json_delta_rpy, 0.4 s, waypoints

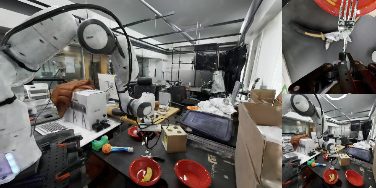R 587 -29 100, -1 1 -100, -82 58 2, 7. Camera 169 -563 574, 56 80 -20, 82 -57 0

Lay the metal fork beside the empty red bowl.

{"arm": {"position": {"x": 14.3, "y": -131.8, "z": 15.1}, "rotation": {"roll": -0.9, "pitch": -0.4, "yaw": -31.8}, "grip": 0.00}}
